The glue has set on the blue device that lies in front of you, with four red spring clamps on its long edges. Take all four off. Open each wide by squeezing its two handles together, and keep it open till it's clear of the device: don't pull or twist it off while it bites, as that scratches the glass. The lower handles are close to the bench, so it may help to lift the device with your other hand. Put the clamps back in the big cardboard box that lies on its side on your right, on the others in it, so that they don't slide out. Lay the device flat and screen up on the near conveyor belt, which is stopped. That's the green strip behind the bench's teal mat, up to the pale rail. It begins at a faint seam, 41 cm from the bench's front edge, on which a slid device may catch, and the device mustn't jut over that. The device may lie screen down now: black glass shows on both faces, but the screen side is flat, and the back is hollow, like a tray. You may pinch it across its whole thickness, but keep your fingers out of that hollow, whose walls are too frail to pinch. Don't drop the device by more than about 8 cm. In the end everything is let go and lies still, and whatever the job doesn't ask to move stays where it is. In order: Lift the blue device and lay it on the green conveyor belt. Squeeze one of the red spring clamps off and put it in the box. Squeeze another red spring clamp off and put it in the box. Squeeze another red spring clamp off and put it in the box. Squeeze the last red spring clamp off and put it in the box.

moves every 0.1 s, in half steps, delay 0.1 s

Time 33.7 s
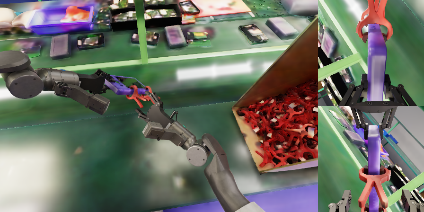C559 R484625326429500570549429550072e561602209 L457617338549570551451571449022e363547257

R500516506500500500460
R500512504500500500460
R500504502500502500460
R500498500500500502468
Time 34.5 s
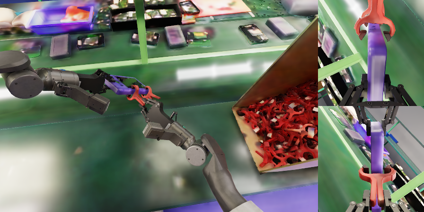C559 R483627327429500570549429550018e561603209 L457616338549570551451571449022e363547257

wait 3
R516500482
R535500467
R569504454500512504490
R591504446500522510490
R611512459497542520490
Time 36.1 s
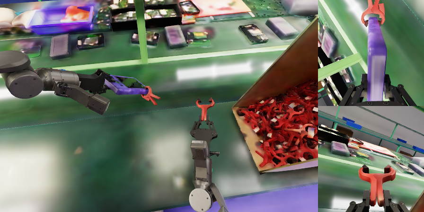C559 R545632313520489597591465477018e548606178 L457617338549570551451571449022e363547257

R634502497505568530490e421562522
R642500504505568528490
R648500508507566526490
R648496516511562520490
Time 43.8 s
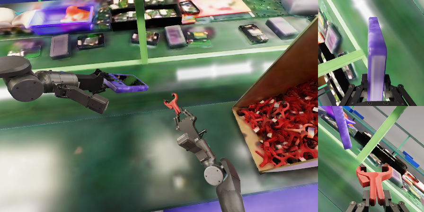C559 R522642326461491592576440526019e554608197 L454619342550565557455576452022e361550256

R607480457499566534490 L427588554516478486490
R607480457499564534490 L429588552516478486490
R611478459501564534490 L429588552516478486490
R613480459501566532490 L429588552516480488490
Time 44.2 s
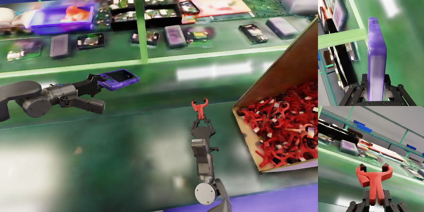C559 R545639318511488599591461485018e546610182 L441633354547551572471586458022e359563255

R617480459503568530490 L441588537516484488490
R619478461505568530490 L457586523516488488490e520588485
R627478463509568528490 L478582503514494490490e520582483
R633478465511568526490 L486572494512496490490
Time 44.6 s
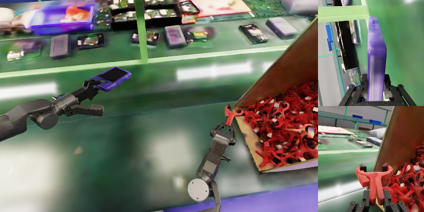C559 R570636309558494581579480442018e534616179 L431648362543536582482593468022e361579253

R639484467511564520490 L494562488512498492490
R643486472512560514490 L496556488512500492490
R643494474512558510490e473532599 L498536490504500496490
R639498475512556508490e483524612 L498518494
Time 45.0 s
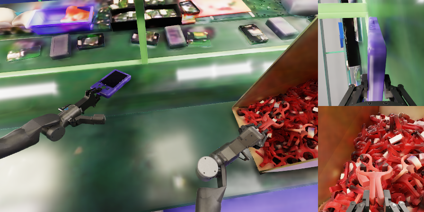C559 R598633302588499548548494412018e526623191 L429658360545526586488597477022e366589250

R590530482508538506490
R546554491504520502490
R512572496500508502490
R498572500
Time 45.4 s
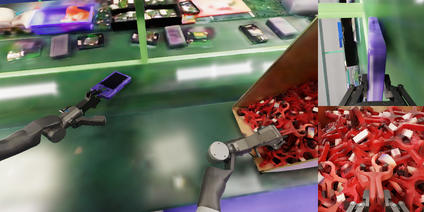C559 R614639299596499526526500404018e524626206 L429659360544527586488596476022e367590250

R492568500
R490566498
R494540498
R496522498
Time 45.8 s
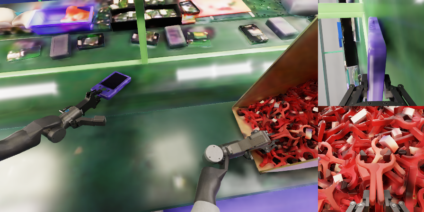C559 R613650299597499526526501403018e523626210 L429659360544527586488596476022e367590250

R498510498
R498508500
R496508500
R496508498
R498506500
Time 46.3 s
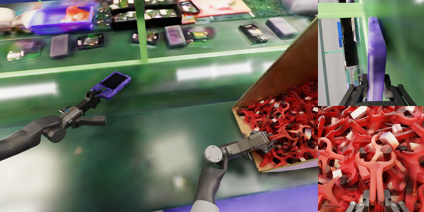C559 R613651299597500526526500403018e523626210 L429659360544527586488596476022e366590250

hold
hold
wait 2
R500500500500500500540 L500500500500500500523
R500500500500500500540 L500500500500500500523
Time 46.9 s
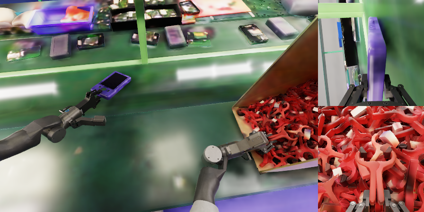C559 R613652299597500526526500403021e523626210 L429659360544527586488596476023e366590250

R500498500500500500540 L500500500500500500520
R500496500500500498526 L500502500500500500505
R500496500500500498512
hold
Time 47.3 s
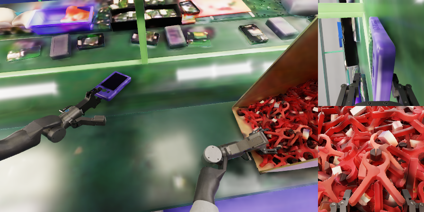C559 R613652299597500526526500403070e523626210 L429659360544527586488596476044e366590250

hold
hold
hold
R482486496 L500510498492500504500
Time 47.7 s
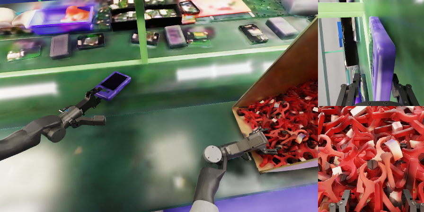C559 R613652299597500526526500403072e522626210 L429659360544527586488596476044e366590250

R462472491 L500520496484500510500
R440448496502494500500 L500522496476502513500
R428430502502490500500 L498526496472502515500
R428416518500484500500 L492518486478500513500
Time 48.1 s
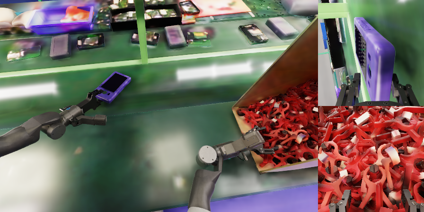C559 R604645298596500527527500404072e520627205 L429664359542541581481591463044e366587251

R433412530500480500500 L489512476484500510500
R449426529502482500500 L481500460492502504500
R461446523502486500500 L471486451
R482476512500492500500 L469460445
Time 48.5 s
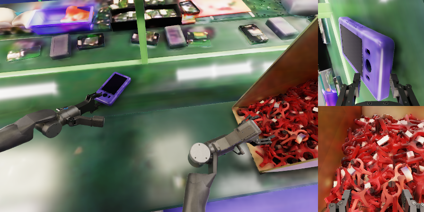C559 R593629303592500538538500408072e518626198 L426665353540551577477586455044e361583251

R494492504 L473438445
L481438460
L485454468
L492478482
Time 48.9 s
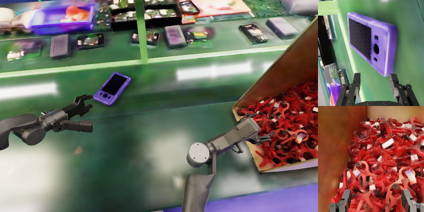C559 R591627304592500540540500408072e518626197 L421655344540550577477586455044e349576246

L496494492
Le496508494
L498502496e496508494
L498504498
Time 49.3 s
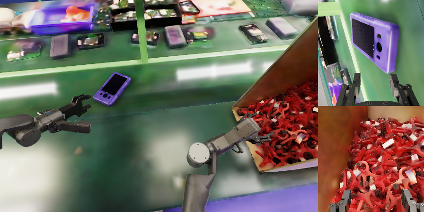C559 R591627304591500541541500409072e518626197 L421653343540550577476586455044e347574244

L498504496
hold
hold
hold
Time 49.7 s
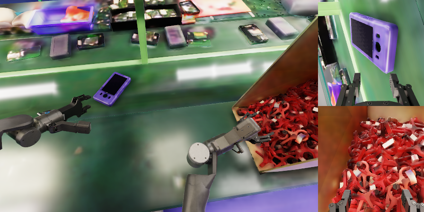C559 R591627304591500541541500409072e518626197 L420653343540551576477586455044e347575244

hold
hold
hold
hold
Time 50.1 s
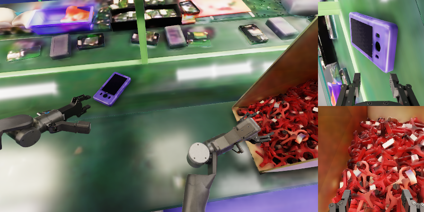C559 R591627304591500541541500409072e518626197 L420653343540551576476586455044e347575244

hold
hold
hold
hold
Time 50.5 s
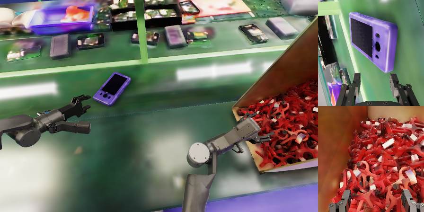C559 R591627304591500541541500409072e518626197 L420653343540551576476586455044e347575244

hold
hold
hold
hold
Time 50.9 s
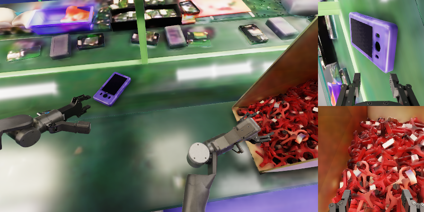C559 R591627304591500541541500409072e518626197 L420653343540551576476586455044e347575244

done
